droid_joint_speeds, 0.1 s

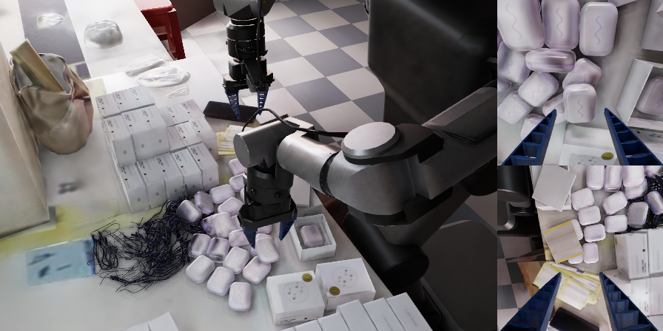R joints -76 -99 83 -124 81 -59 41, 283 -286 198, 0 17 -99, 100 0 0, 52. L joints -81 29 -87 -87 -104 -70 -82, 341 23 69, 2 -1 -100, -100 -6 -2, 62. Camera 583 626 871, -23 -71 -67, -95 31 0

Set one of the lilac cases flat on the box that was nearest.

[0.00, 0.00, 0.00, 0.00, 0.00, 0.00, 0.00, 0.48, 0.07, -0.09, -0.08, 0.15, -0.07, 0.12, 0.04, 0.39]
